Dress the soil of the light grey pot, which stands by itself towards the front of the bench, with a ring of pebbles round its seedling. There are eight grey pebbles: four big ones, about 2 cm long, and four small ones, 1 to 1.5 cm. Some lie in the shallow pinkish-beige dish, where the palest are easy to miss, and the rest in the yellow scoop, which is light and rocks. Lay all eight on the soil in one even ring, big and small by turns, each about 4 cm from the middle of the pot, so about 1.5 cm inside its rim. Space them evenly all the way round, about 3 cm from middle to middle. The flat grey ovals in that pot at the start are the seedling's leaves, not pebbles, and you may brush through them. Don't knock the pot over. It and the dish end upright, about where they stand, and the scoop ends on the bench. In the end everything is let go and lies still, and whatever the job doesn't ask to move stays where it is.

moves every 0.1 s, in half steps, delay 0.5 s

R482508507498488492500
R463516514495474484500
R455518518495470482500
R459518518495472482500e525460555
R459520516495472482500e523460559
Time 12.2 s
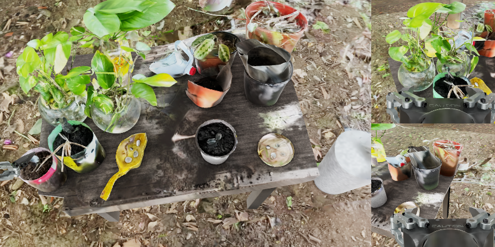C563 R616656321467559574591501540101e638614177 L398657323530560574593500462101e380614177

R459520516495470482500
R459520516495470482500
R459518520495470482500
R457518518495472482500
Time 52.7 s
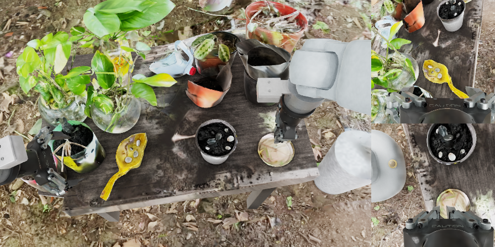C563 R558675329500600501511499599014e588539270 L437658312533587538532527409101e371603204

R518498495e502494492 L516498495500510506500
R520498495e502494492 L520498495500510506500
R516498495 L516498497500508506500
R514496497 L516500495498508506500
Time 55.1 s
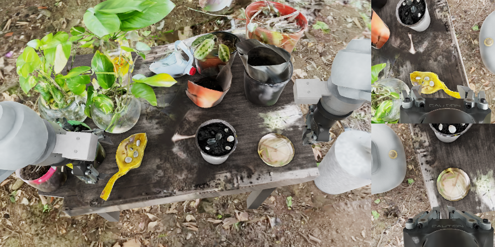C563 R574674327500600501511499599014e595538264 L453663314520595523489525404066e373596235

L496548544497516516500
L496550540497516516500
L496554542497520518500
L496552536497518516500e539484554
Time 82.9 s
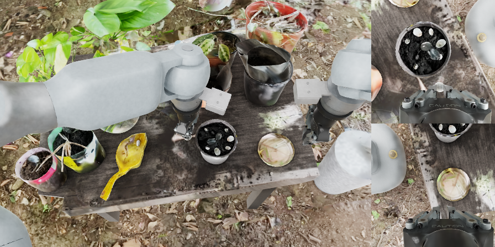C563 R574674327500600501511499599014e595538264 L501686337500600500466500406015e428579294

L508506502e520480499
L498510504
L496516500
L500516498
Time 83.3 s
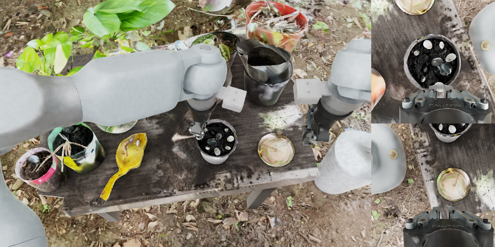C563 R574674327500600501511499599014e595538264 L508688339500600500472500404015e436578296

L500516498e514490499
L500512500e516484499
L498504502
L498500502
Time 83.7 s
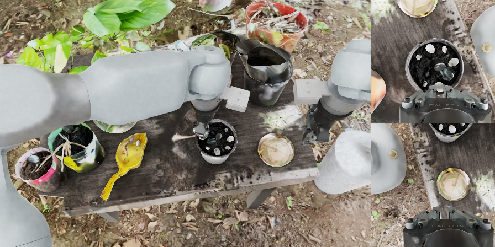C563 R574674327500600501511499599014e595538264 L509690339500600500473500404015e440576297

hold
hold
L498500500500500500515
L498500500500500500515
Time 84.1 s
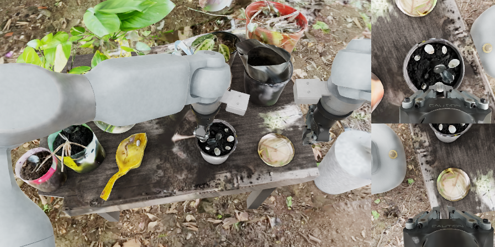C563 R574674327500600501511499599014e595538264 L510692339500600500473500404015e441576297

L500500500500500500511
hold
hold
hold
hold
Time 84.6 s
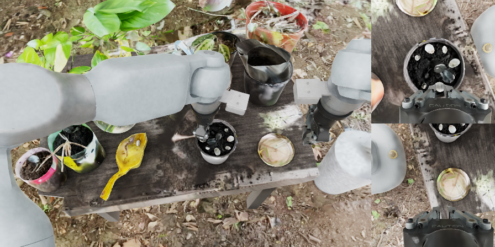C563 R574674327500600501511499599014e595538264 L509692339500600500473500404021e442575297

L500484500
L500468500
L472466503504514504500
L446470501508528508500e483448475
L452484500506520506500e487460479
L450498498504520506500
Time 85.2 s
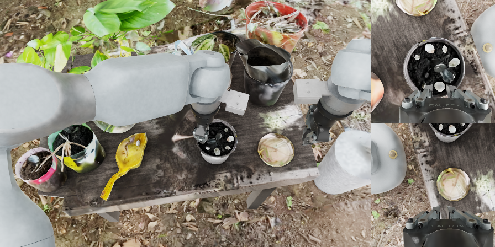C563 R574674327500600501511499599014e595538264 L509692339500600500473500404028e441575296

L434504501506528508500
L440502501506522508500
L442504499506522506500
L434504501506528508500
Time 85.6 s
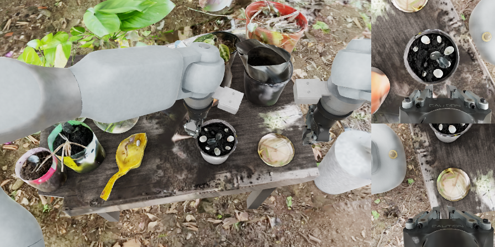C563 R574674327500600501511499599014e595538264 L503685340497600504462502408028e439568293

L440502499504520508500
L446506497506522506500e463498484
L436510501508528506500e455498480
L442512497504520506500
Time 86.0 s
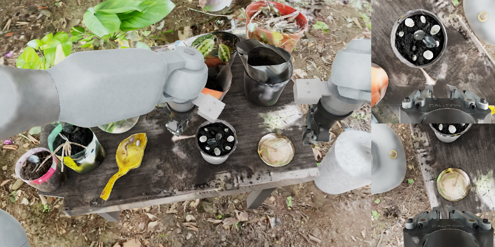C563 R574674327500600501511499599014e595538264 L492685341494599509446504416028e434563290

L446518497504522508500
L440526501508528508500
L446524497504520506500
L458536494504522506500
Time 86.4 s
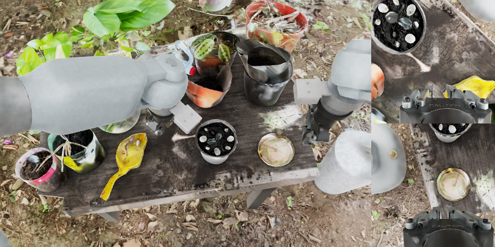C563 R574674327500600501511499599014e595538264 L479685343491598516431505428028e427561286

L464544502508526506500
L462548490502520506500
L480526493500510504500
L490522496502510504500
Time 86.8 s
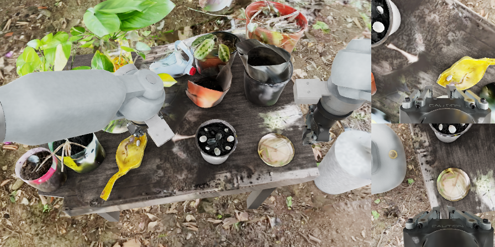C563 R574674327500600501511499599014e595538264 L467689344489597522419504441028e421560282

L496528498504512504500
L494532494502510504500
L496524496502510502500
L494518498502508502500
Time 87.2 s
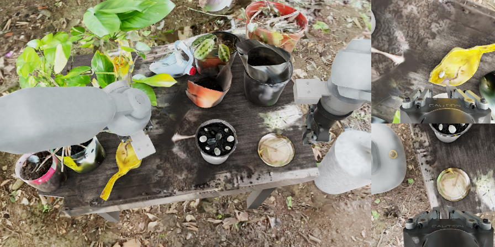C563 R574674327500600501511499599014e595538264 L460696344489596527411503454028e419562282

L496518496500506502500
L496516498500506502500
L496516500502506502500
L496516500502506502500
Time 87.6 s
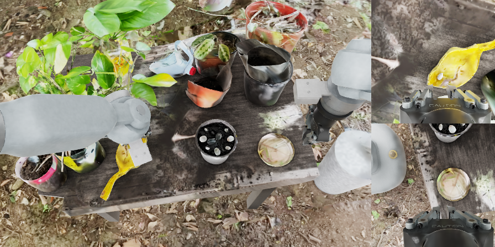C563 R574674327500600501511499599014e595538264 L459701344489595530408502461028e419564284

L498512498
L500504496
hold
hold
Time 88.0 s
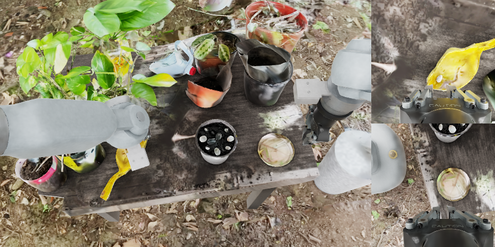C563 R574674327500600501511499599014e595538264 L458704344489594532406501465028e420565284

hold
hold
L498516504
L496528508
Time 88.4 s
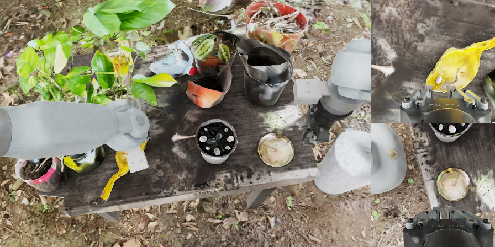C563 R574674327500600501511499599014e595538264 L458706344489594532406500467028e420566285

L494530510
L495522512
L496516510
L496514510
L496514508
L496514508
L498514508
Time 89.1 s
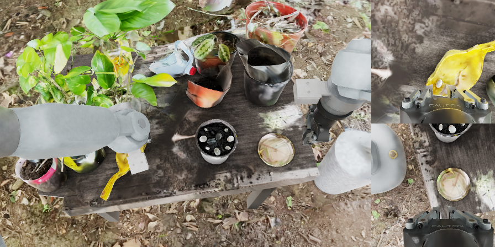C563 R574674327500600501511499599014e595538264 L458711345489594532405500468028e421569287

L498510506
L498504504
L498500504
hold
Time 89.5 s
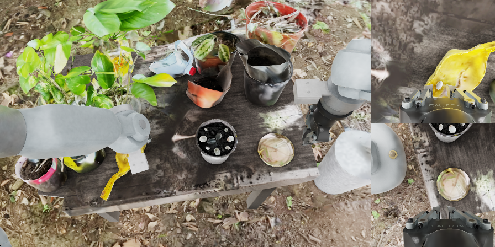C563 R574674327500600501511499599014e595538264 L457714346489594532405500468028e422571288

hold
hold
hold
L500500500500500500472
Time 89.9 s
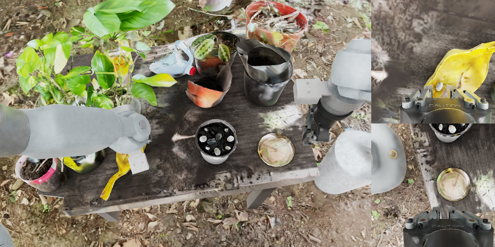C563 R574674327500600501511499599014e595538264 L457715347489594532405500468028e422573289

L500500500500500500472
L500500500500500500483
L500500500500500500492
L500500500500500500492
L500500500500500500492
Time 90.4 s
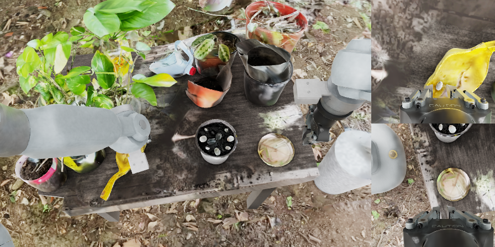C563 R574674327500600501511499599014e595538264 L457715347489594532405500467023e422573289

L502480494
L505458486
L513426487
L520406491498498500492
L544402500500496498492
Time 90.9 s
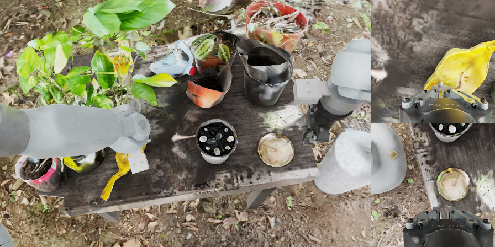C563 R574674327500600501511499599014e595538264 L457716347489594532405500467009e422572289

L560412501
L570440500500500500492
L570462503
L568472503500498500492
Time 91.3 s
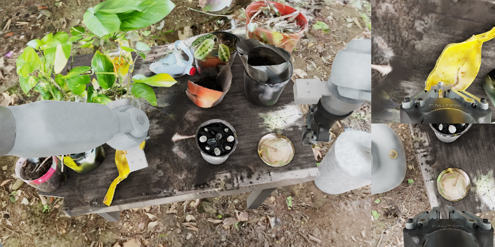C563 R574674327500600501511499599014e595538264 L457704346488594532406499467009e421566285

L570478507
L574488506e533518524
L574494506500498500492e531524526
L576494508
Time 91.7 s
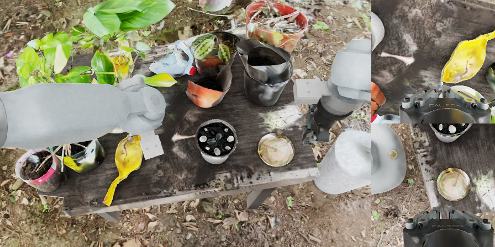C563 R574674327500600501511499599014e595538264 L469689346488594532406500465009e425557282

L578494508500498498492
L574496506
L572498508500498498492e533538526
L574498508500496500492e529546527
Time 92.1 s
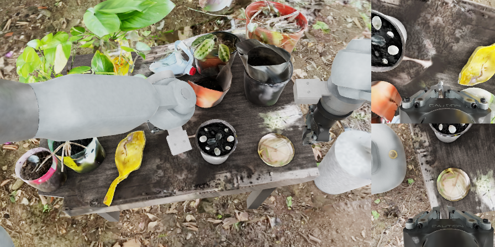C563 R574674327500600501511499599014e595538264 L483686347487594532407499463009e433558286

L574498506
L550494504
L536502504
L540510504e511544519
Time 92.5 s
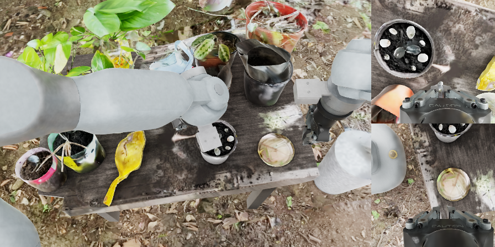C563 R574674327500600501511499599014e595538264 L498685348487594532408500462009e443562291

L546510500500498498492e511552521
L538508502
L530502503
L520502501
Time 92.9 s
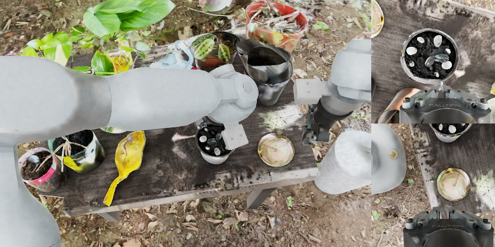C563 R574674327500600501511499599014e595538264 L509686349486594532408499461009e449568295

L510506500e492534510
L504512500e485542511
L502514496
L502508500
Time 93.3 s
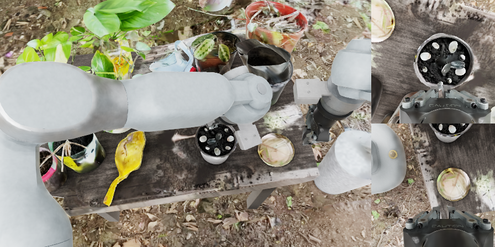C563 R574674327500600501511499599014e595538264 L517688349486594531409500460009e452576298

L502510500
L500510500e494526506
L500506500e492522504
hold
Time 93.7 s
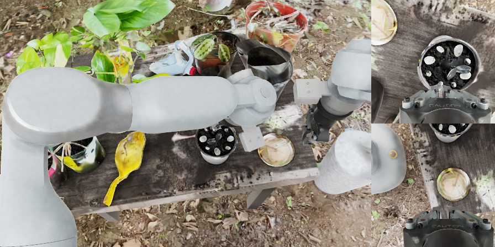C563 R574674327500600501511499599014e595538264 L519690349486594531408500460009e452581300

hold
hold
L500500500500498500514
L500500500500500500510
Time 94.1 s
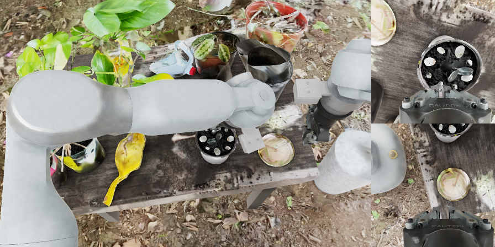C563 R574674327500600501511499599014e595538264 L519692350486594532408500460009e452584300

L500500500498500500507
hold
hold
hold
L500482498
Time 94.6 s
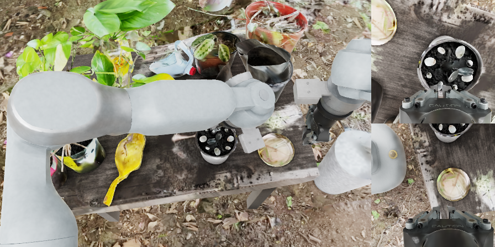C563 R574674327500600501511499599014e595538264 L519692350486594532409500459014e451584301

L500466498
L487442485
L472430467
L462442456
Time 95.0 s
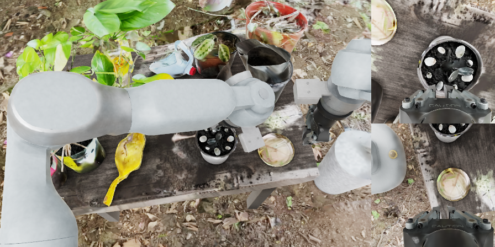C563 R574674327500600501511499599014e595538264 L519692350486594531409500459018e451584300

L462464452
L464478454
L479486471
L483490475
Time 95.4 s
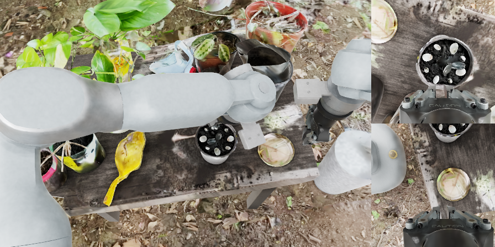C563 R574674327500600501511499599014e595538264 L516684348486594531409500459018e448580299

L479490475e485472485
L481490477e487468483
L481496483
L483498485
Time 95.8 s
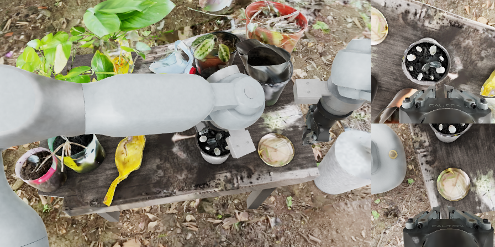C563 R574674327500600501511499599014e595538264 L509676340486594531409500459018e439573295

L487498487
L489498487
L489498487e497480490
L489496489e499478488
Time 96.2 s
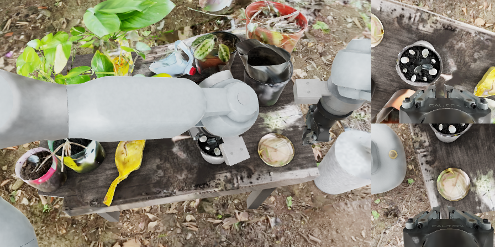C563 R574674327500600501511499599014e595538264 L506674335486594531409500459018e436568293

L488496491
L494502494
L496502498
hold
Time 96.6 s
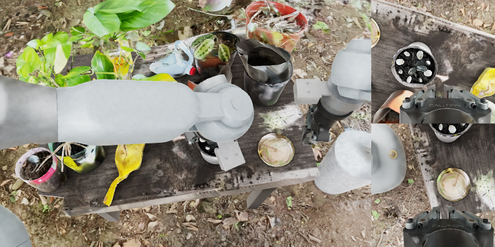C563 R574674327500600501511499599014e595538264 L504673333486594531409500459018e433567291

hold
hold
hold
hold
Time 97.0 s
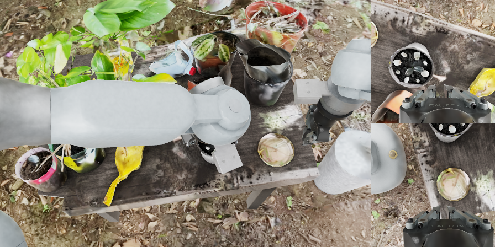C563 R574674327500600501511499599014e595538264 L502672332486594531409500459018e433565290

hold
hold
hold
hold
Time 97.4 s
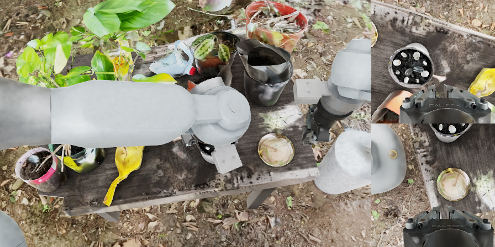C563 R574674327500600501511499599014e595538264 L502673331486594531409500459018e433565290

hold
hold
hold
hold
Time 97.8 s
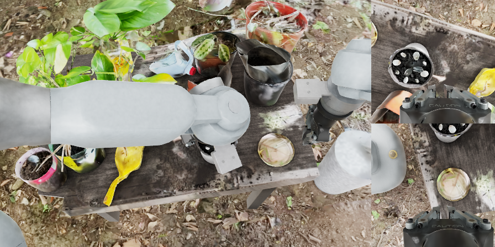C563 R574674327500600501511499599014e595538264 L502673331486594531409500459018e433565290

done
